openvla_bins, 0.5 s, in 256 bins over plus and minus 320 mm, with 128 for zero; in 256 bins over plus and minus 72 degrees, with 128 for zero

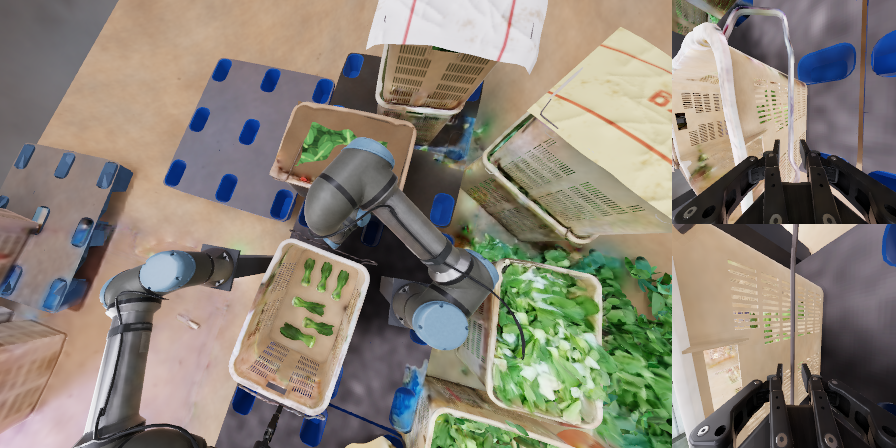R -26 114 1054, -21 79 58, 31 -51 80, 32. L -254 835 873, 27 -37 89, -26 86 44, 33. Camera 1295, -8 -17 -98

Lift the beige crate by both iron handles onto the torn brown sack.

127 133 132 127 128 128 64 130 126 133 129 128 127 65
